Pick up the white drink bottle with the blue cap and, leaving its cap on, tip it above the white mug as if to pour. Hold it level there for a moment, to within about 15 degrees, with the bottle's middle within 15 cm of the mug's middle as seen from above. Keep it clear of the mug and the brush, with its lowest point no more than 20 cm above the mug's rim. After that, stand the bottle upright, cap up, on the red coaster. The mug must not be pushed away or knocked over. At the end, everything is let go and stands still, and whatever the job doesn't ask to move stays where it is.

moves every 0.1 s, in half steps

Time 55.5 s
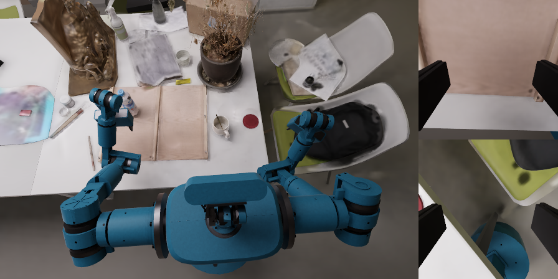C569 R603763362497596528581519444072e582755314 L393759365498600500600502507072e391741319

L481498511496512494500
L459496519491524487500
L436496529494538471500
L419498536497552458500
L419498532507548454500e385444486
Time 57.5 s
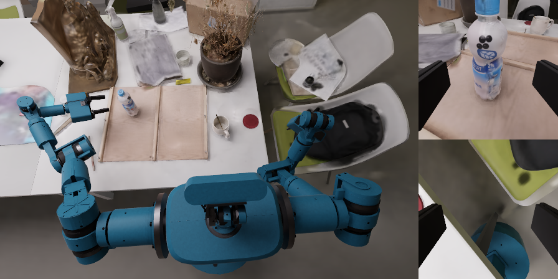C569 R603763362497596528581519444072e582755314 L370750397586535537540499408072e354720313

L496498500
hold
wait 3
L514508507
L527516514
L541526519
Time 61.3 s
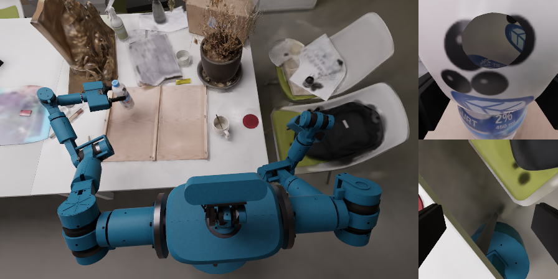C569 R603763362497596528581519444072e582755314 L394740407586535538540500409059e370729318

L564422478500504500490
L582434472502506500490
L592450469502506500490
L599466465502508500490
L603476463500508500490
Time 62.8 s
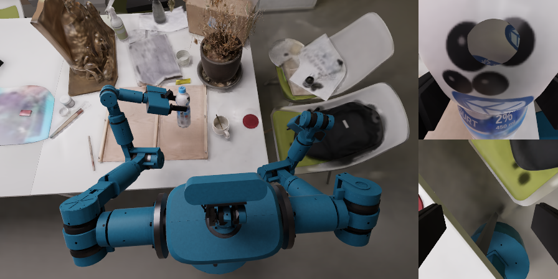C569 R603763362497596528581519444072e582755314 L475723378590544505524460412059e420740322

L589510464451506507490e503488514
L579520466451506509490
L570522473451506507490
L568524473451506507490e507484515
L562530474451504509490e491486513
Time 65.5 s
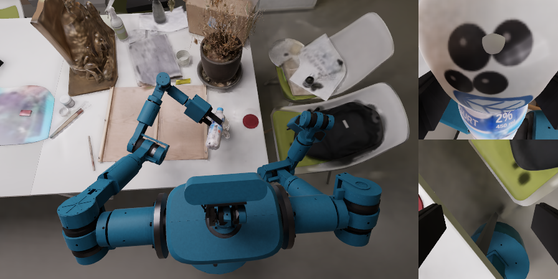C569 R603763362497596528581519444072e582755314 L509744363580532449534406493059e424727332

L519478513522496496490
L531466518534496494490
L540456525547494491490e484502503
L544454527551494492490e475500506
L540462523552494496490
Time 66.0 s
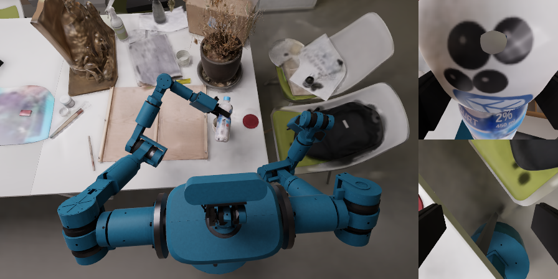C569 R603763362497596528581519444072e582755314 L519733371585543471529414458059e422728332

L542462527550494496490
L544464527551494494490
L544470527550494496490e484498505
L544474527550494498490e477494508
L546482529552492498490
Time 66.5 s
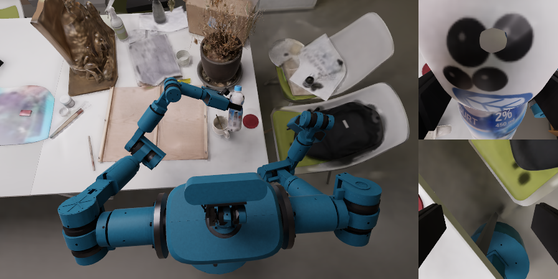C569 R603763362497596528581519444072e582755314 L530725378588547496529439426059e422728332

L546484529550492498490
L548490528548494499490e500504500
L550494530550494500490e498502500
L552516528550492502490
L558526530550492502490
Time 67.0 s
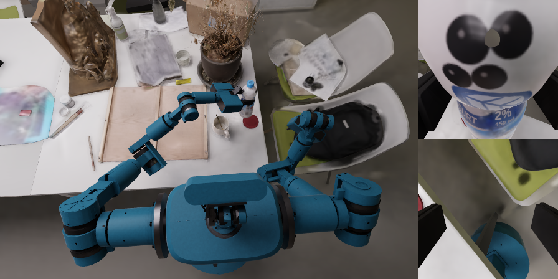C569 R603763362497596528581519444072e582755314 L543722388588540526536481409059e425732330

L552558528538492503490
L546586525524492502490
L529602514510496501490e514534467
L514608503e502530472
L504598500
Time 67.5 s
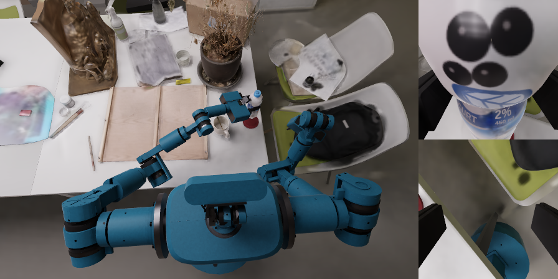C569 R603763362497596528581519444072e582755314 L554746393586533538540501408058e431742320

L500584500
L498554500
L498532500
L500514500
hold
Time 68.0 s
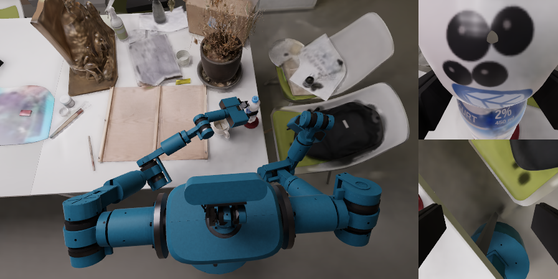C569 R603763362497596528581519444072e582755314 L554756394586534538541500409058e431745317

hold
hold
L505506492
L511514487
L509516493
L502514498
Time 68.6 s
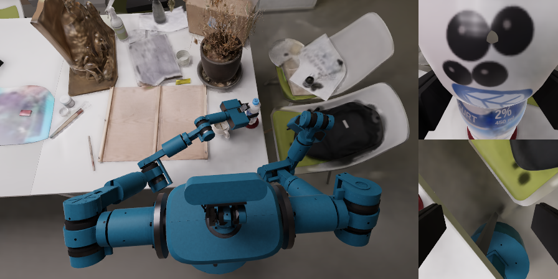C569 R603763362497596528581519444072e582755314 L555759392586534538541500409058e432746316

L500510498
L500508500
L500506500
L500504500
hold
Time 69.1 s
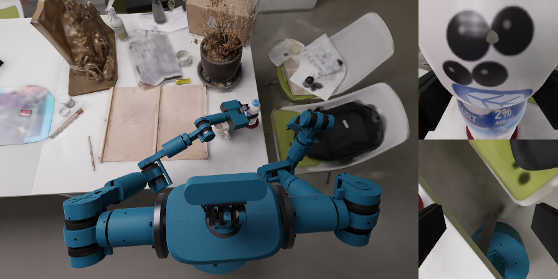C569 R603763362497596528581519444072e582755314 L555761392586534538541500409058e432746315

Le509504493
Le509504493
hold
hold
hold
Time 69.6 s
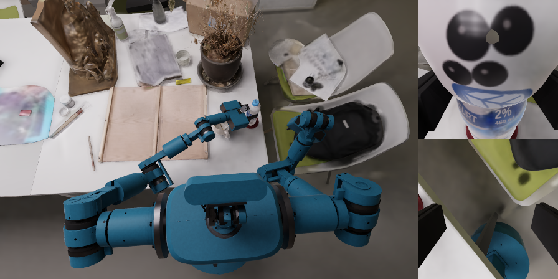C569 R603763362497596528581519444072e582755314 L555761392586534538540500409058e432747314

L500502500
L500504500
L500506500
L500506500
L500506500
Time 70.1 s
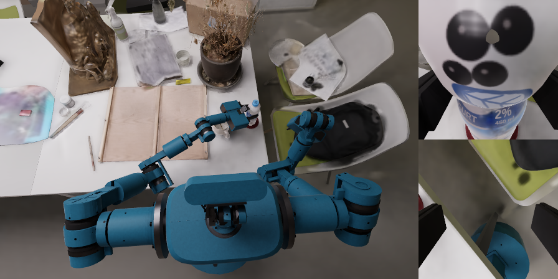C569 R603763362497596528581519444072e582755314 L555762392586534538540501409058e432747314

L500506500
hold
L500502500
L500504500
L500500500
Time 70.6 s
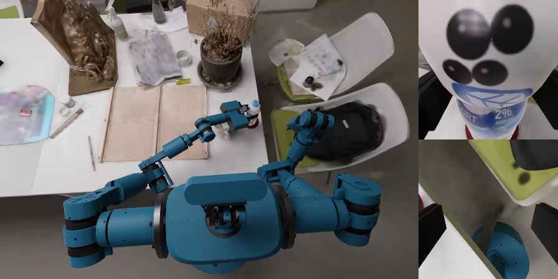C569 R603763362497596528581519444072e582755314 L555762392586533538540500409058e432747314

hold
hold
hold
L500502500500500500515
L500502500500500500515
L500500500500500500509
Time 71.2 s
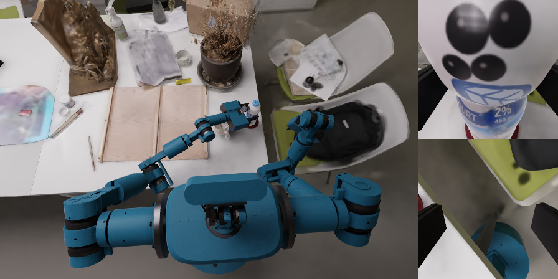C569 R603763362497596528581519444072e582755314 L555762392586533538540501408072e432747314

hold
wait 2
L484494493
L471488486
L449474478
L432462471
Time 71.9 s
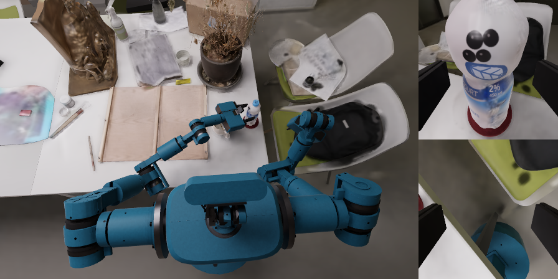C569 R603763362497596528581519444072e582755314 L547757388586533538540500408072e426750312

L432450469
L434444471
L447446478e473512486
L459450483e487510489
L479474490
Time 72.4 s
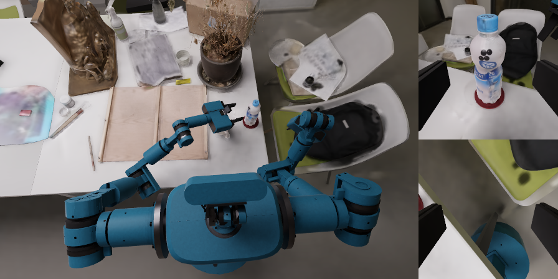C569 R603763362497596528581519444072e582755314 L533745382586533538540501408072e416754309

L496490498
hold
hold
hold
hold
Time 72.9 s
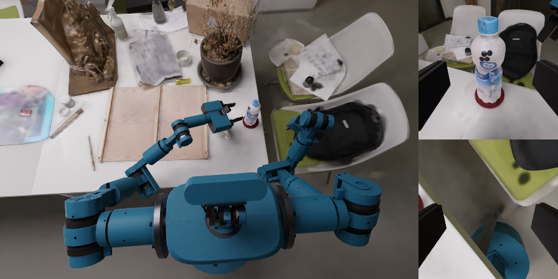C569 R603763362497596528581519444072e582755314 L533744382586533538540501408072e416754309

hold
hold
hold
hold
hold
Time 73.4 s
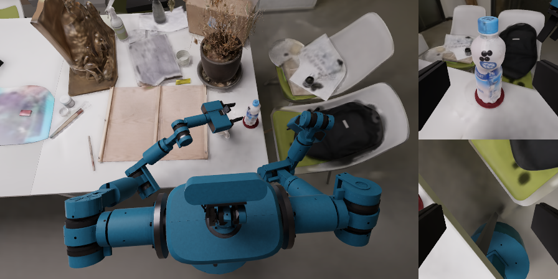C569 R603763362497596528581519444072e582755314 L532744382586533538540500408072e416754309

hold
hold
hold
hold
hold
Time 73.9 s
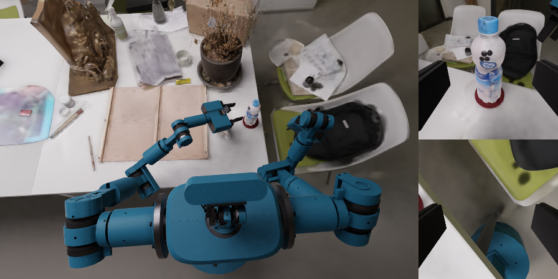C569 R603763362497596528581519444072e582755314 L532744382586533538540500408072e416754309

done
